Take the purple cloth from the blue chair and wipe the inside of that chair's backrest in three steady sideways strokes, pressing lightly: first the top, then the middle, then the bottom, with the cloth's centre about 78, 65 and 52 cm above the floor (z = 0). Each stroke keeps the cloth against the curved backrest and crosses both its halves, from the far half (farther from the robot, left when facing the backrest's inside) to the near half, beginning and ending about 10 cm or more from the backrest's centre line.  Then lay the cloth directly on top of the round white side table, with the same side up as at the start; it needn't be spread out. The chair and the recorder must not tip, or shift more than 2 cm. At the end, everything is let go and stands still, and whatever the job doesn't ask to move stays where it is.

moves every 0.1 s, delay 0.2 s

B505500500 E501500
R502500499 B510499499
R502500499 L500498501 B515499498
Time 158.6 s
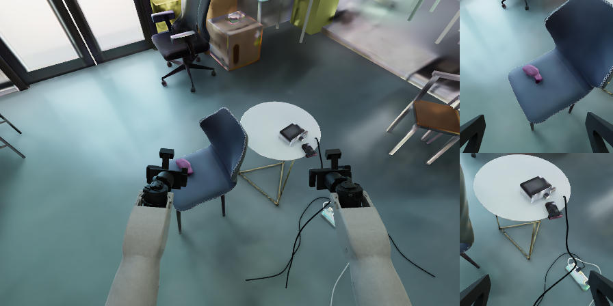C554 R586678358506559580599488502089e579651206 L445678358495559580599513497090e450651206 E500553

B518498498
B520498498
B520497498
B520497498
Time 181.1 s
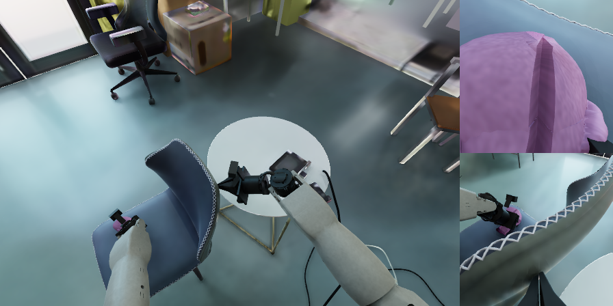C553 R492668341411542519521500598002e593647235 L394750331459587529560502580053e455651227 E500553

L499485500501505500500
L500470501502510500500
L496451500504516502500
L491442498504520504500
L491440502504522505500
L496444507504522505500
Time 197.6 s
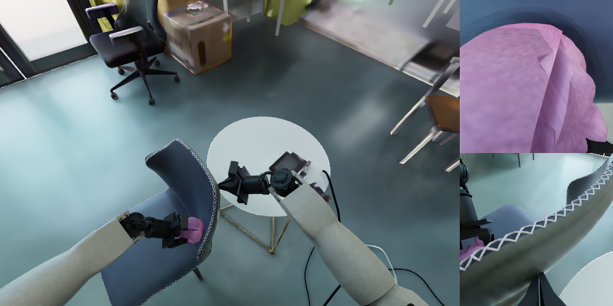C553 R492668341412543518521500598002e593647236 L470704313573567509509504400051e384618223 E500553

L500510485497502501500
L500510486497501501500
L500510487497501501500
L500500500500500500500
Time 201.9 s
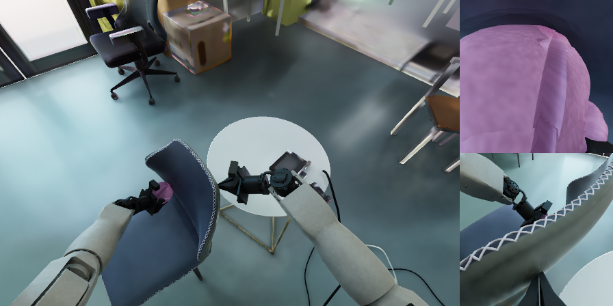C553 R492668341412543519521500598002e593647236 L427741366548567556576500435051e420634254 E500553

L510500494501502500500
L520501486500505499500
L526501480500507499500
L530504472500509499500
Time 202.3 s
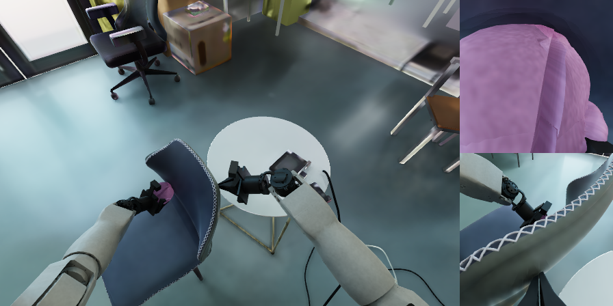C553 R492668341412543519521500598002e593647236 L429740365548567556576501435051e419634252 E500553

L537506465499512499500
R498500499 L530508472498510499500
L523508473498508500500
L516508470498508501500
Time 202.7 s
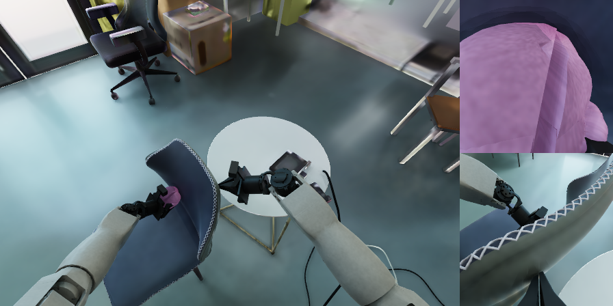C553 R492669341412543519521500598002e593646236 L440738358555565553569501427051e415635244 E500553

L513507474498507501500
L516510469497508501500
L518511463497510501500
L513511468497508501500
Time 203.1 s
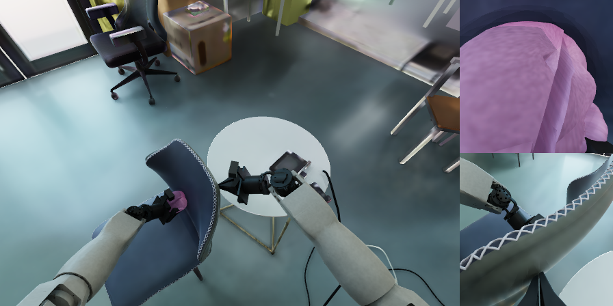C553 R492669341412543519521500598002e593647236 L447737353559564549563501422051e413636240 E500553

L513511465497508501500
L516510461498509501500
L511510468498507501500
L511512464497508501500
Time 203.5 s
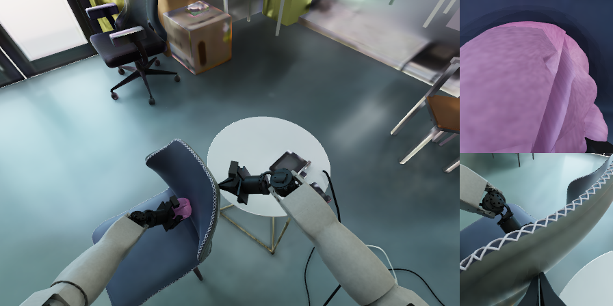C553 R492669341412543519521501598002e593647236 L453737345563565543555502416051e411636236 E500553

L514510459497510501500
L511509464497508501500
L511511461497508501500
L512510457497509501500
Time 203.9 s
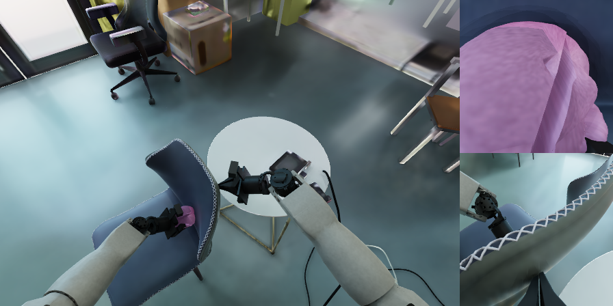C553 R492668341412543519521501598002e593647236 L458737336567564537547502412051e407635231 E500553

L508509463497508501500e495501482
L511511457496509501500e496502481
L516514451495510501500
L518515446495510500500
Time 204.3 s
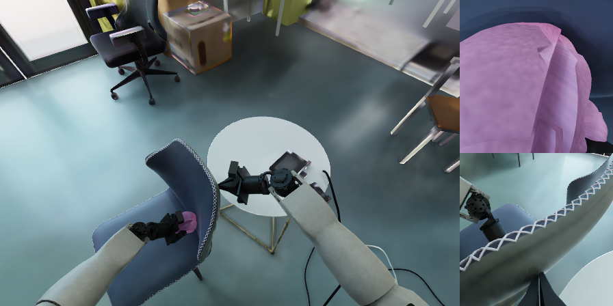C553 R492668341412543518521501598002e593647236 L459736330568565534542504409051e404634227 E500553

L516517451494510500500
L513515460495506500500
L504509473497504501500
L504508473497505501500
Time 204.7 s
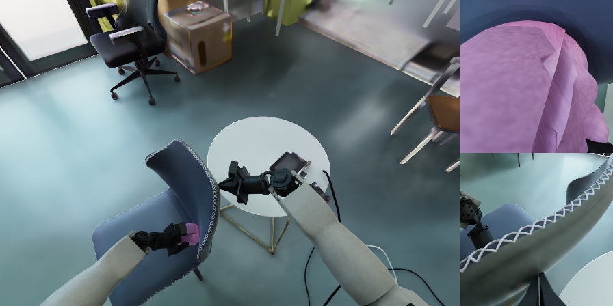C553 R492668341412543519521500598002e593647236 L464737319571565527534502406051e403634222 E500553

L505507476498504500500
L505509475497504500500
L505510475497504501500
L504509475497505501500
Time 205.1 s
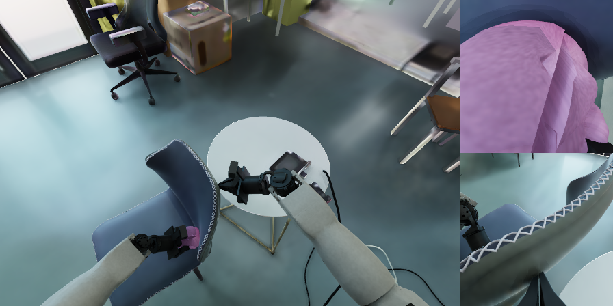C553 R492668341412543519521500598002e593647236 L465737316571565526532502405051e401633221 E500553

L504509474497505501500
L504510475497504501500
L504510478497504501500
L503510480497503501500
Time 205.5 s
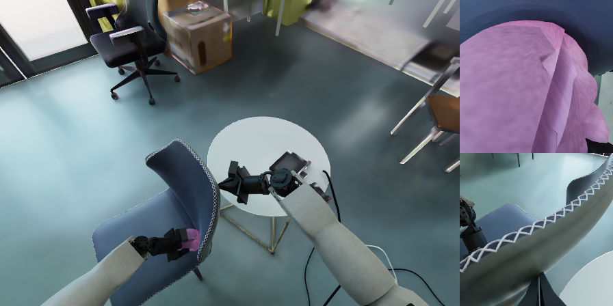C553 R492668341412543519521500598002e593647236 L465736313572565525530503405051e400632219 E500553

L502510481497503500500
L502509482497503500500
L500500500500500500500
L500500500
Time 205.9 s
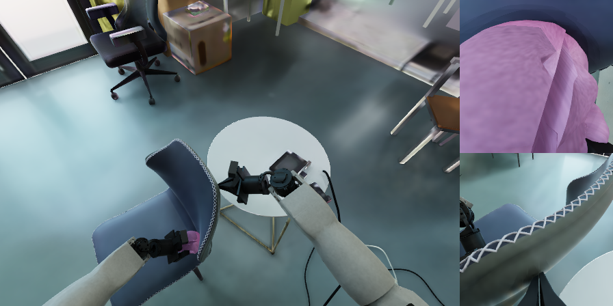C553 R492668341412543519521500598002e593647236 L466737312572565523529502404051e400632219 E500553

hold
L500502497
L500502498
L500501498
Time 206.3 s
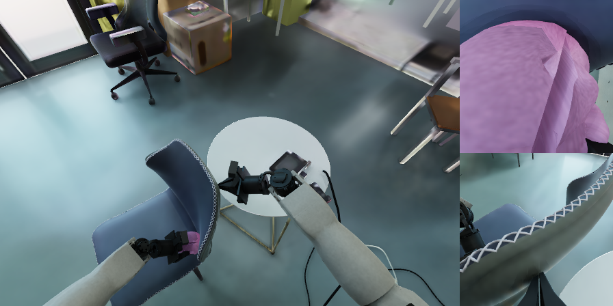C553 R492668341412543519521500598002e593647236 L466737311572565523528503404051e400632218 E500553

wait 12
L484496498499503500500
L469490495498504500500
L457471501
L447458507499498503500
R510502502 L455443513499494503500
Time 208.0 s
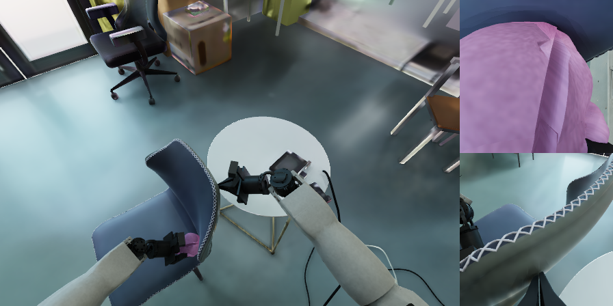C553 R492668341412543519521501598002e593647236 L464732308575563518523500403051e396629218 E500553

R518502503 L467439515499492504500
R531501503500502500500 L483435516500491502500
R540502503500504499500 L489436514500491502500
R545502498500507497500 L490438513500491502500
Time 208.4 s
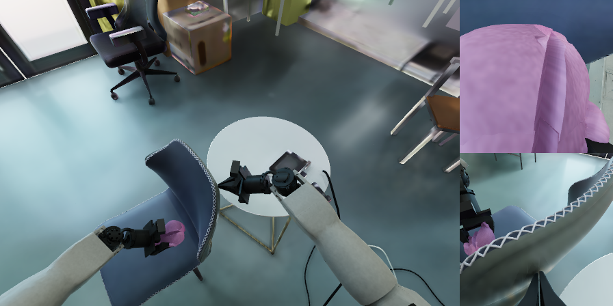C553 R494667340410541517519501598002e595646235 L452709313573564522529500404051e382616214 E500553

R542500490500508496500 L489438513499491502500e477469492
R537497483499510497540 L487437517499490503500e479469494
R536497481499511497540 L490438516500490502500
R534497478498511497540 L493441512499491502500
